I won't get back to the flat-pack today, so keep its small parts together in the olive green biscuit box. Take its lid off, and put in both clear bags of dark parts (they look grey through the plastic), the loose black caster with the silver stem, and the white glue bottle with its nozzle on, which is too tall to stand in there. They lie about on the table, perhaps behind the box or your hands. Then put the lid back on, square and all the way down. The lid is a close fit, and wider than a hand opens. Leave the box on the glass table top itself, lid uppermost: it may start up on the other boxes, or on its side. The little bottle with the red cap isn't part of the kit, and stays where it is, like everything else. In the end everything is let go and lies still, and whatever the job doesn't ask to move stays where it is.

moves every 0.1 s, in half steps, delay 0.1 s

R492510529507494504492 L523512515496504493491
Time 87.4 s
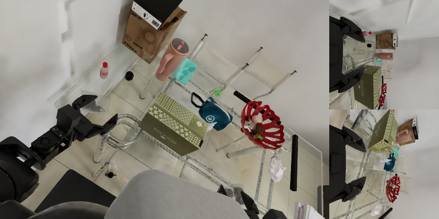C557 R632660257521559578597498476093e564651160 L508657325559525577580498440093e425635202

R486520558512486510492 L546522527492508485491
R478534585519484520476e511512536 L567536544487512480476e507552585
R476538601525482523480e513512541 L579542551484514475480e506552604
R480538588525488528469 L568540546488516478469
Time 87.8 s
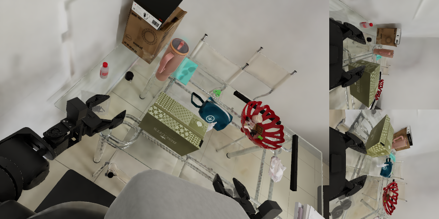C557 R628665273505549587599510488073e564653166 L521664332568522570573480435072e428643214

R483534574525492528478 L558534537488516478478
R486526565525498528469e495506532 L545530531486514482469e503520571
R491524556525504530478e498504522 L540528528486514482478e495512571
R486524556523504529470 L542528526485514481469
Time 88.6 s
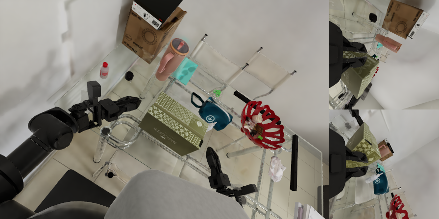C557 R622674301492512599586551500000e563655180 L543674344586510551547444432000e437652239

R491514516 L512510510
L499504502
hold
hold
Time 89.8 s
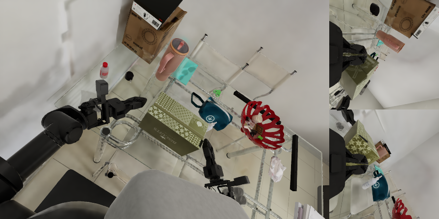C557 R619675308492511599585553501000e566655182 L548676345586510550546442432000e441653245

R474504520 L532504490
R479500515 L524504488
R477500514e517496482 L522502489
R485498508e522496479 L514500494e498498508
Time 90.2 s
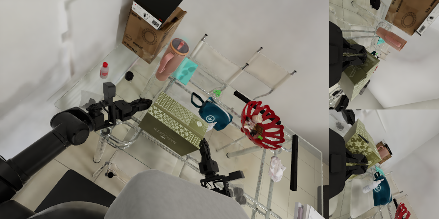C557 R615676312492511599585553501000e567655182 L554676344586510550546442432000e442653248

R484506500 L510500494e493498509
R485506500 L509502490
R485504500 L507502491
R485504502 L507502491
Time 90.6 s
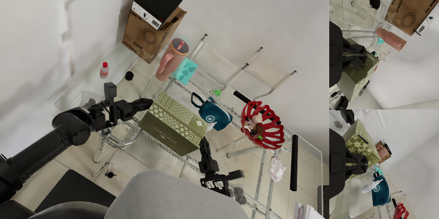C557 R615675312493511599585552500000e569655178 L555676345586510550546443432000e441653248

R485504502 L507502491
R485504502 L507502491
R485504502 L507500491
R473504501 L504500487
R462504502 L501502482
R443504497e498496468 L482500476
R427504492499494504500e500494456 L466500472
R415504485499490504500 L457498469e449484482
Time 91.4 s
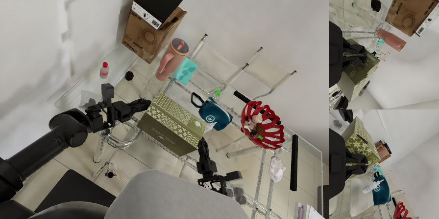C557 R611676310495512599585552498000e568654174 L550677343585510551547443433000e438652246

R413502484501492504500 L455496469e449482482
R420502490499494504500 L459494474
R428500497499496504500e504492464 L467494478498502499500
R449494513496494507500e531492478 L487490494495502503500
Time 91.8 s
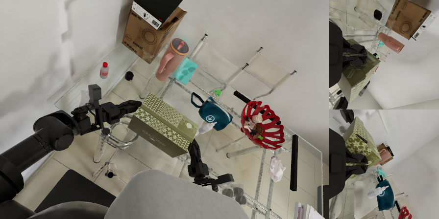C557 R600676308495513599585553498000e566653169 L540677340585511551548442434000e430650244

R463494523492492506500 L504486507493504502500
R482490541492494506500 L522482525493504502500
R494490552491494510500e551502541 L535482537491504504500
R502492561491494510500e563498551 L544486543489504503500
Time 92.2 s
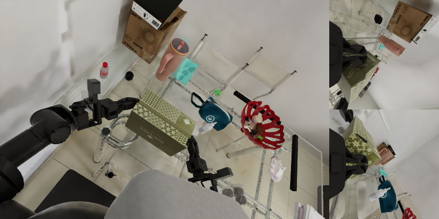C557 R601676314494520598583556494000e573653172 L540677346584519551551440438000e430649249

R503498563490494507500 L545490546489504503500
R505506564489494509500 L545500548486504504500
R507514564487494511500 L549506547486504504500
R508526562487496511500e544488573 L548518544486504504500
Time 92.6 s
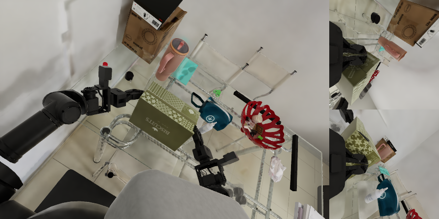C557 R607677326492528596580559490000e583652184 L547677358583527549553438443000e438649262

R506530562487496511500e543482570 L546530542484504506500
R501544556485494510500 L544542537482504505500
R500548554485494510500 L542544535484502506500
R494550544485494510500 L539550525484502506500
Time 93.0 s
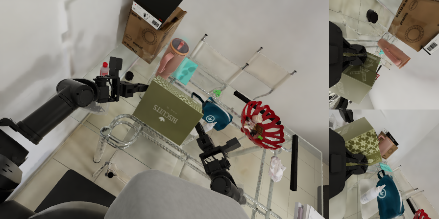C557 R614684337490536593576563483000e590648198 L553684369582535546556435450000e448647274

R489550539487494511500 L534550518484504506500
R486550529489494511500 L531550509486504506500
R484544527489496509500e519476543 L529542506488504505500
R485532523492496508500e517478536 L526534503489504501500
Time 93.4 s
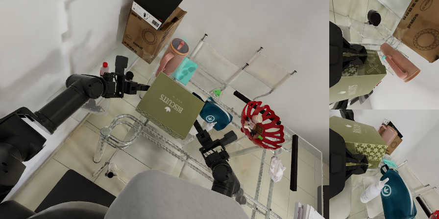C557 R615696342488545588573565477000e593644208 L555696374579545542561434456000e456644282

R484526520494496507500 L525526501490504499500
R482528514494496507500 L522526494491502502500
R478526511495496505500 L519526491493502502500
R476520510496496505500 L518522488494504500500
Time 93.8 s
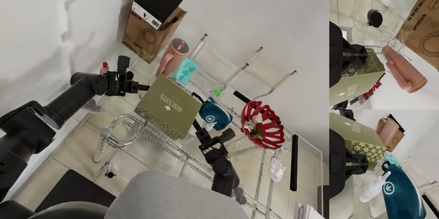C557 R617701344486548586571566475000e596641214 L557700377578547540562433459000e461641286

R475516508498496506500 L516520486494504500500
R482506499e511494499 L506510485
R488498492e516496488 L497502487
R503494480 L479496492
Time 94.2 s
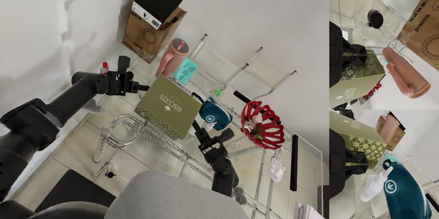C557 R617702343485549586570567474000e598639214 L557702376579549538561432460000e461640287

R520488474 L464488502
R527468470500500500514 L460466510502498501514
R522448473500500500507 L465446507502498501507
R512426480502500499508 L475424501502500499507e457498496
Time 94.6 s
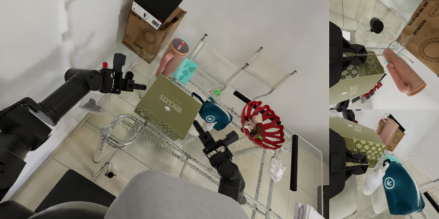C557 R620696338483549585570567475007e601639209 L551697376579549536561432460006e456640286

R507414481 L475410499
R497414482501496496510 L483412493505502504510
R493420481500494494508 L491418489505504504509
R467440485496484484538 L508438473511510511539
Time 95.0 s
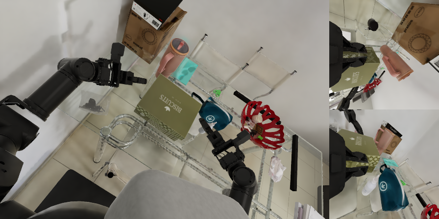C557 R620680334483550585572565476015e604639204 L548681373579550536561433459014e450640286

R446458487494474478535 L517456461515514519535
R427470488491468473540 L534468445516520523540
R424476489490466468540 L539474442520522524540
R437496497494474476540 L535490458516516517540
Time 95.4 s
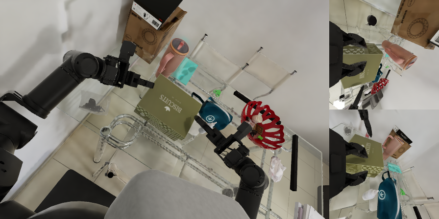C557 R607674331476560577586549488063e607637204 L552675364574559532565449444062e449639287

R453514504496484484529e491502516 L529512469509510511529
R475518501497492495515e489506511 L515514483505504505516
R484500504500496500505 L510500493502502501506
L501494502
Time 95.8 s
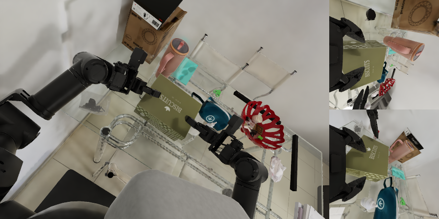C557 R601676331475563574590544494093e607636206 L556677360572561531565454439092e451639287

L502496501
hold
hold
hold
hold
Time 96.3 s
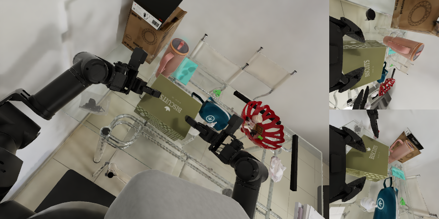C557 R601676331475563574590543494093e607636206 L556677360573561531565454439092e451640287

hold
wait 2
R497510503507500498500 L504508501507500498500
R496518507514500496500 L508516502512500493500
R486542506517500490500 L514530494519502491500
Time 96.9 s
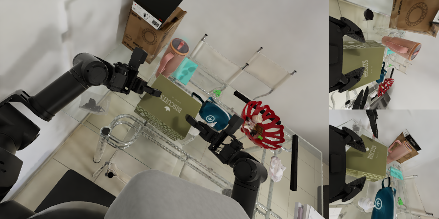C557 R601677333476558578591542496093e606638204 L557677361574557535564456437092e450641285

R483552510522500488500 L519538493524502490500
R470544504515498492500 L522534481516504494500
R469534498505498497500 L519526476507504498500
R472512505 L520510479
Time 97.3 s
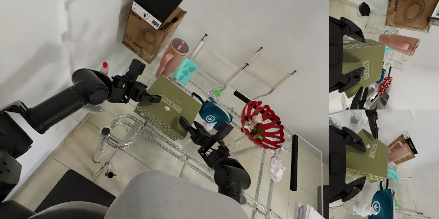C557 R598683336480550584593536500093e602642198 L561682360577548541561461431092e447644280

R470508504 L521506477
R466496503 L519492478
R460486501 L520482472
R459460497501496504500 L519458470
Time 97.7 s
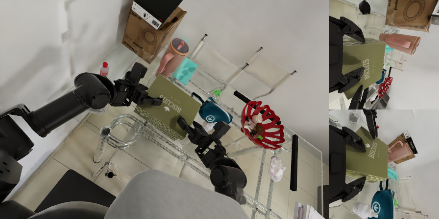C557 R598684336483552584594533498093e601643198 L561682359575549543563463432093e448645279

R460438495503496505500 L517438469497504495500
R461426497505494505500 L517428469498506493500
R462428496504492507500 L515430467497508495500
R465450499504492507500e490506507 L519456470499508496500
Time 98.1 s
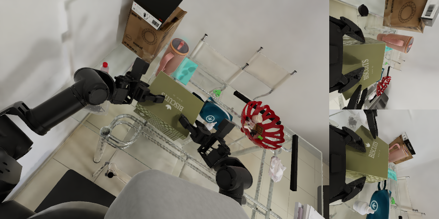C557 R596673334484552584594534497093e601642198 L560671357575550544564463433093e447644279

R468472503505494505500e486508506 L522478475500506494500
R463490504502494507500 L519496476497506495500
R464492502503494505500 L520498474497508497500
R463492504503494505500 L520496474497508497500
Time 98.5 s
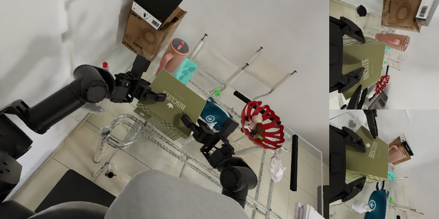C557 R597671334484552584594533497093e601643198 L561669357575549544564463433093e447644279

R463492504502494507500 L519496476497506497500
R463492504502494507500 L519496476497506497500
R466492503502492507500 L520496474497508495500
R466492503502492507500 L522494475497508495500
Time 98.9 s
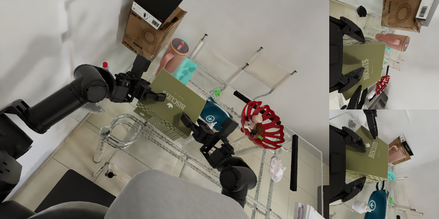C557 R596670334484552584594533497093e601643199 L560669357575549545564463433093e447644279

R466492503503494505500 L520496474495508495500
R466494503503494505500 L520498472495506496500
R466492503502494507500 L520498474497506497500
R454484479498490508500 L508490448494504498500
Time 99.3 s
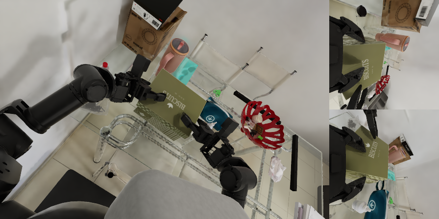C557 R596670334484552584594533497093e601643198 L560669357575549544564463433093e447644279

R443478453495488511500 L495480422489502501500
R431472420492488512500 L480476384485502500500
R419474396490488514500 L470476361483502501500
R416488385492490514500 L465492351483504501500
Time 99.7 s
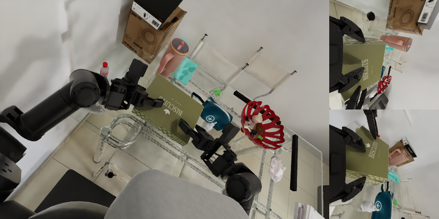C557 R589668319479558579593537498093e599644190 L552666341570556544569462439093e442647270

R416498385492492512500 L467500352486506498500
R412514384492492512500 L466516355488508499500
R411518386495494511500 L466520360488510499500
R413530401497496512500 L472534378490512499500
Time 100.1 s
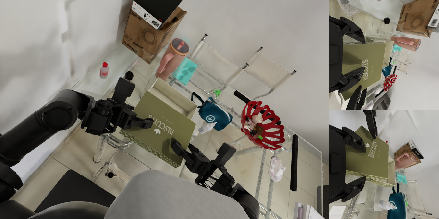C557 R578671296477561576591540495093e593647173 L542669318568561541571460442093e432649254

R417538419499498510500 L477542398490512497500
R430558452500496508500 L490562431493512494500
R440572477500494508500 L501576459495512495500e474488458
R450586494500494508500 L508592471493510496500
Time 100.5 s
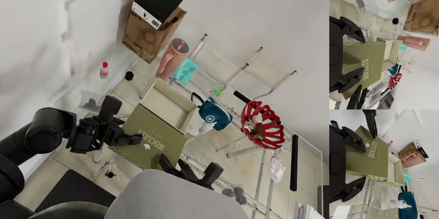C557 R573680287479561576591540493093e586646159 L536679309570561539569460439093e423646243

R456592502500494508500 L512598478493508496500
R456586500500494508500 L515592475493506496500
R459578497500494508500 L515582469493506496500
R460562495500494508500 L517566467493506496500
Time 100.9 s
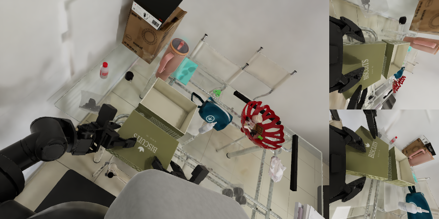C557 R572698288479561577591540493093e584646156 L535696311570560538568460438093e422646240

R462548494500494508500e480508505 L517556467492506498500
R472522494500494508500e487506503 L513530477493506496500
R483502495502496509500 L506508485493506494500
R500496492502496509500 L492502498495506496500
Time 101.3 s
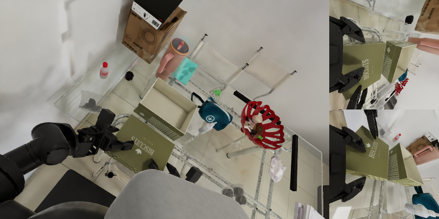C557 R571707287478561576591541494093e583646156 L535705310571560536567458438093e422646240

R518496488500496506500 L479502509495504496500
R517498492 L483504510
R512504495 L485508508
R499504496 L494506498
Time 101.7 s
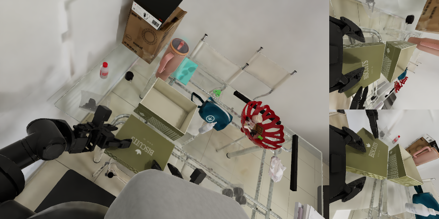C557 R573706286475560576590544496093e584645155 L533704311573559534565456438093e421645241

R499504498 L496506499
R499504498 L498506499
R499502498 L498506499
R499502498 L498504499
hold
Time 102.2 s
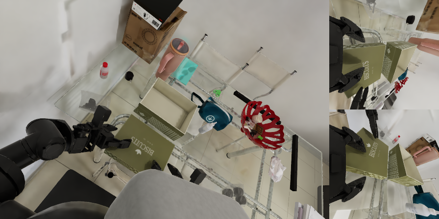C557 R573706285474560576590544496093e584645155 L533705311573560533565456438093e420645241

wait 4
R499480496 L497482497
R500462494 L495462496
R515446492505494497500 L481448507501484498500
R527442485510488494500 L470446519497468497500
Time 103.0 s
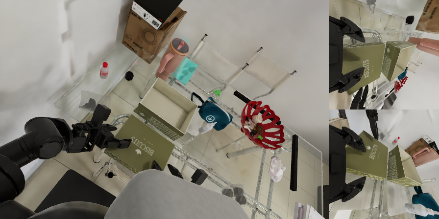C557 R573700284472559576590544498093e588642154 L531700312571560536567456441093e420644238

R559470475507474481500 L440482529494452507476
R583496469506460472500 L415514545495444517476
R602508468502458463500 L412528534497458526460
R600510468501460461500e579442507 L420524525501476534471
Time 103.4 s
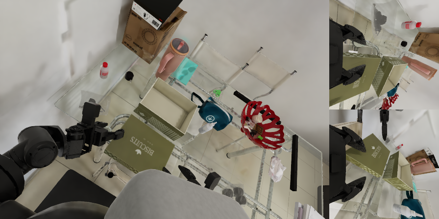C557 R584696279465560571593531520093e600634152 L517701318552567553586461466071e423645229

R591502465498460462500e568442511 L417510522506486539462
R589498465494460461500 L417498522510488540473
R588492466490460460500 L403484527511474534464
R586490466488460459500 L392476530511460528475
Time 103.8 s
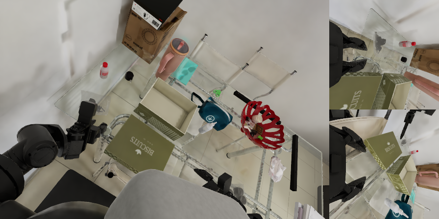C557 R605697270463574556586504550093e616620154 L496703323518576563598492481024e425646227

R586490468488460459500 L413492530506458516476
R588492468487458459500 L436508534505462505487e518510501
R587494470487458459495 L468538535501478502495e504508524
R589494473487458457495 L493560531
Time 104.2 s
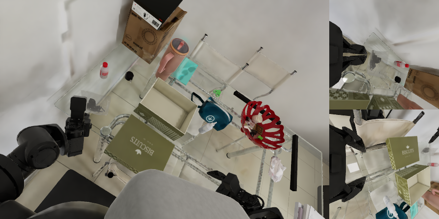C557 R622696262473588538565487575092e625609158 L482705330496574567600500506000e428647226

R586496474485462456495 L503540528
R586496476485464456500 L501512525
R583492479481466455500 L502498538
R581490477478470452500 L499498549e499504549
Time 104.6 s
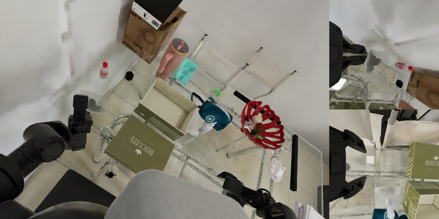C557 R640695256496598521536482592088e628605162 L483710336496575566600500505000e429649233

R573482483478474452500 L501498556e501504554
R567480481476474454500 L505498555
R567482483475472456500 L515498550
R569484482474472458500 L520498549
